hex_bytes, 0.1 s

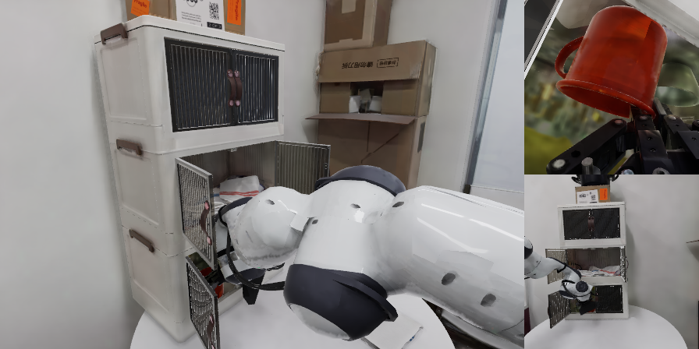R -193 558 779, -69 60 40, -29 28 -92, 8. Camera 650, 0 26 97, 100 1 0

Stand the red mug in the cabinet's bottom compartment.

7FB7FC803800800800FFF
